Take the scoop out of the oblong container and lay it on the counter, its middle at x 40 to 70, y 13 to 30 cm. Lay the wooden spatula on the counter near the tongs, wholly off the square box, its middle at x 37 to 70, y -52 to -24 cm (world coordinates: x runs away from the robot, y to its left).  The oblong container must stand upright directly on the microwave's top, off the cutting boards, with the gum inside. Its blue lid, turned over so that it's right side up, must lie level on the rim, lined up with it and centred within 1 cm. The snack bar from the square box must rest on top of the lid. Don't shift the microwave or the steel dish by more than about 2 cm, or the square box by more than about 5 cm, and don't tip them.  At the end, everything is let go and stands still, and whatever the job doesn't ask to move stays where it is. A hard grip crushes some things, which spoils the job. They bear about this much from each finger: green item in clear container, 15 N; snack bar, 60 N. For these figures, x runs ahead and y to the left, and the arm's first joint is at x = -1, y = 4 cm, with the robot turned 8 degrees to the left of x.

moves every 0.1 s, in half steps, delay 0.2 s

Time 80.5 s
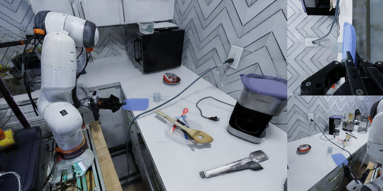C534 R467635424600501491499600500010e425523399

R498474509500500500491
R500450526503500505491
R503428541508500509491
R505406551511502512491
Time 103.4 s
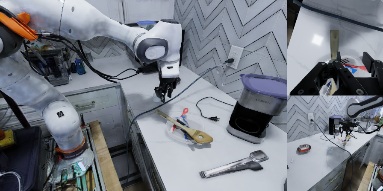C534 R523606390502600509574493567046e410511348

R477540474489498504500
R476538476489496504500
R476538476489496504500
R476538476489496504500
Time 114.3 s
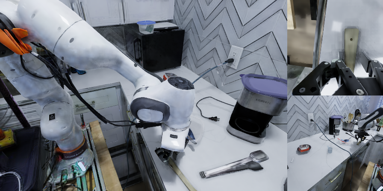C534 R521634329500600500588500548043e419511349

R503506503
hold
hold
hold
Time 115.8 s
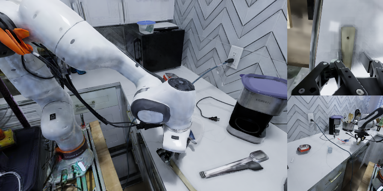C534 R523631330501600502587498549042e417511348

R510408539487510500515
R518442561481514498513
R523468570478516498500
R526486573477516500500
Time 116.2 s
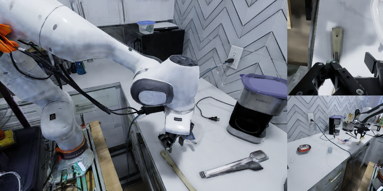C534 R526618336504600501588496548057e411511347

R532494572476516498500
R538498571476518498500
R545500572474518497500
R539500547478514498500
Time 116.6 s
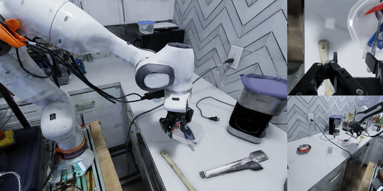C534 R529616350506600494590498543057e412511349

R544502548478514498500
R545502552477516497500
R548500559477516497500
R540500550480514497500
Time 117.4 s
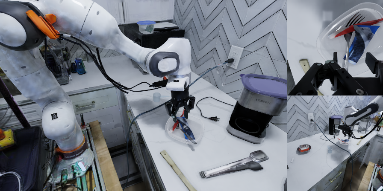C534 R538617369509598481594497534057e422511358

R521496519484510500500
R520496513484508500500
R517496511486508502500
R515496510486508502500
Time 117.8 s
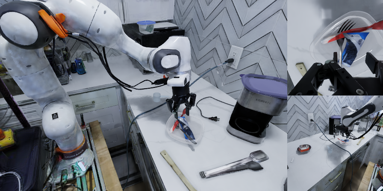C534 R540617374510597478595497532057e425512360

R515496510486508502500
R515496510484508500500
R512496504487506500500
R510496500489506501500
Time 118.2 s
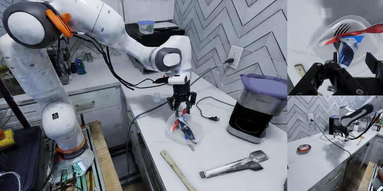C534 R542617376510597476595498530057e426512362

R507494495489506501500
R506494492489506501500
R505494494489506501500
R505496494489504501500
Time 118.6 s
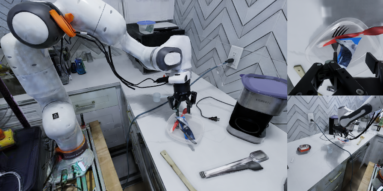C534 R542617377510596475595498530057e428513363

R505496497492504501500
R505498497
R503500497
hold
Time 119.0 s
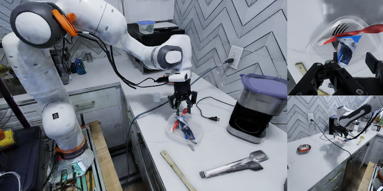C534 R543617377509595471596500528057e428513364

hold
hold
hold
R499526494
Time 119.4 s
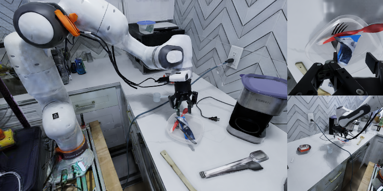C534 R543617376509595470596500527057e430513364

R502552488503502500500
R501564486
R504568485
R506560487
R504550488
R503540490
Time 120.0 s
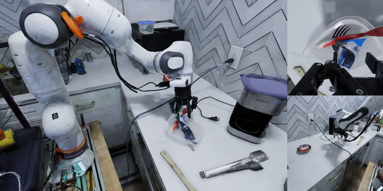C534 R543625374507595469596502526057e432514366

R503536490
R502526494
R502518494
R501512496504500495460
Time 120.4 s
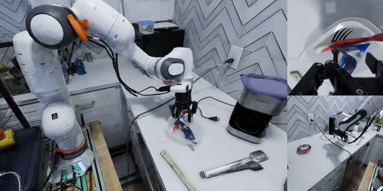C534 R544629373506595470596502526057e435515367

R500510497504500495460
R500508497504498495460
R500508497504498495460
R498508496503498497460
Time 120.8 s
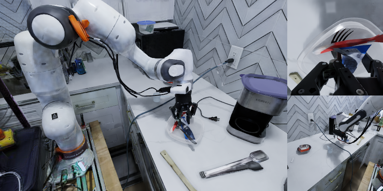C534 R544630373507595470597501526041e435515367

R495506496503500497460
R498498499501500498460
R503488500
R510480500
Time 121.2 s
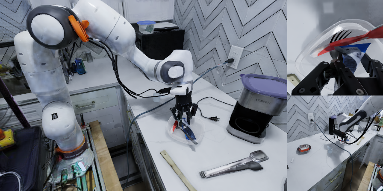C534 R545631373509595471596499527040e435515367

R514474501
R520464503
R523454506
R519430505
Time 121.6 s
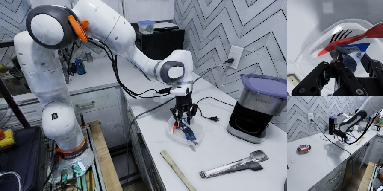C534 R545630372509595471596499526040e435515366

R510410503
R505392504
R499382504501498506490
R495380509501498506490
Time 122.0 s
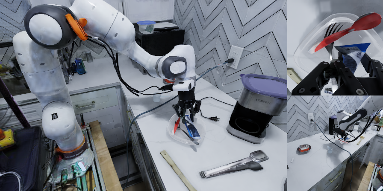C534 R548622372511595470597497525040e433514365

R493382512502496507490
R492414517502496507490
R492446517502496507490
R491472518502498510490
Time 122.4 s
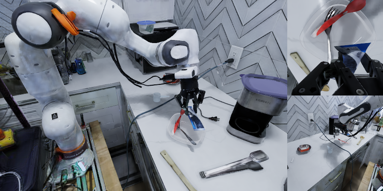C534 R549607371512595470597496526040e429513363

R491486518502498510490
R492488519502498510490
R494486521504498508490
R499488517502498507490
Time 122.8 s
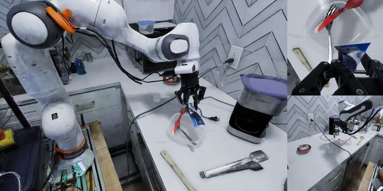C534 R548605371511595470597497526040e428513363

R501492511
R503498505
R504504501
R503506500
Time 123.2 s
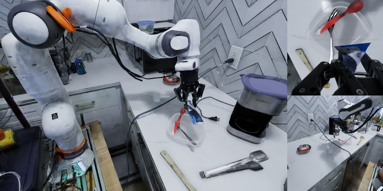C534 R547603373509595471596499527040e428513363

R503504500
hold
hold
hold
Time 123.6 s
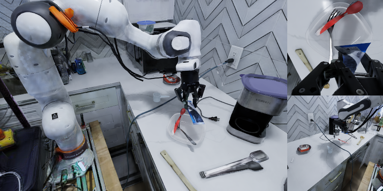C534 R548604373508595471596500527040e429513363

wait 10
R489476527497484497490
R478454556495468496490
R469432583494452495490
R462420592492444494490
R456418590491442492490
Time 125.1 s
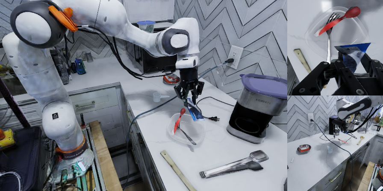C534 R547600380512595472593499536040e426512363

R454422583491442492490
R454426579488442493490
R454428579488442493490
R458430581488442493490
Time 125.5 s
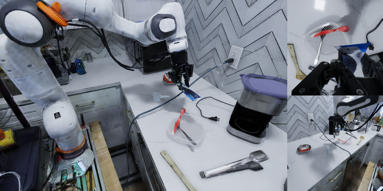C534 R542587396523594476579496561040e419511361

R459430583488440493490
R462428585488440493490
R464426586488442490490
R467422592489442488490
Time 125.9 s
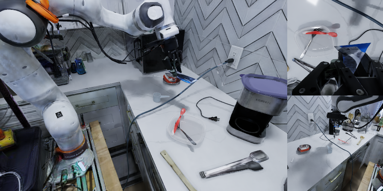C534 R536576411532593481559496581040e414511358

R471420597489442488490
R473418601492442488490
R477418605492442488490
R476418609494442488490
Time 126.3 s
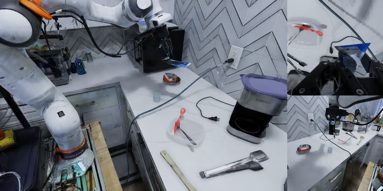C534 R530564425540591489534496594040e410510357

R476418616496442489490
R476418622498442490490
R477418625500442490490
R478418629500442490490
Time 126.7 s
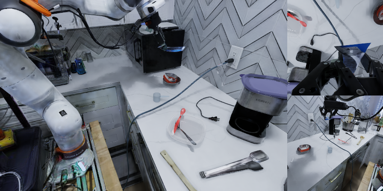C534 R524552441546589500506497600040e410510357

R483422633500442490490
R485426637499440489490
R487428641499440489490
R490440633500446490490
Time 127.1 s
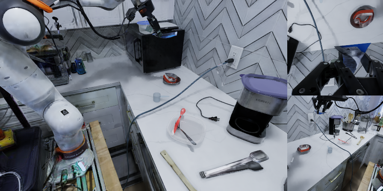C534 R518539457548587514478497597040e411510358

R492450625500452490490
R498460611501458493490
R496466610501458493490
R495468611502458491490
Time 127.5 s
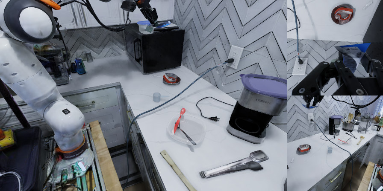C534 R513531473546585526454497589040e414511363

R497472606503460493490
R495476609503460493490
R495478611505460491490
R496480607505462491490
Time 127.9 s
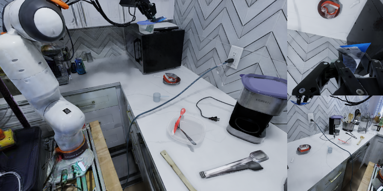C534 R510526486541584535438497578040e417512369

R493486610505460491490
R493488615506460492490
R495490609506462492490
R495492611506462492490
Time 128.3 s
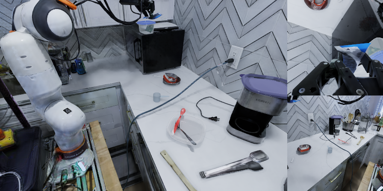C534 R506524499535582544424497565040e421513375

R495492614506460492490
R496492610506462492490
R497492613506462492490
R496492617508460493490
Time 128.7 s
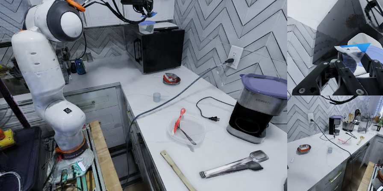C534 R502523512527581552413497549040e425516382

R496494607507464495490
R497506606504466495490
R501514598504468495490
R504514578504476495490
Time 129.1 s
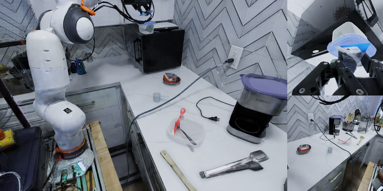C534 R499522525519579559405498533040e430520391

R509524566504482498490
R510528554504488498490
R509530546501490498490
R508526538501492498490
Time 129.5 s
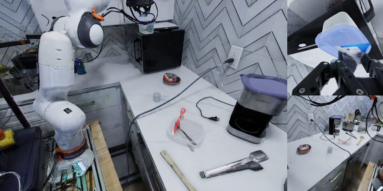C534 R498525534513578561403499523040e434526398

R509524533503494497490
R510522526
R510522523
R510518523
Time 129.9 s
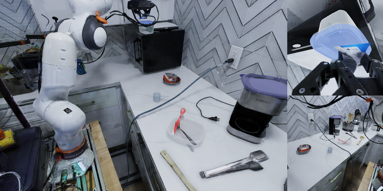C534 R497529537512578561402499520040e435528401

R511522522
R511526519
R512526517
R510524513
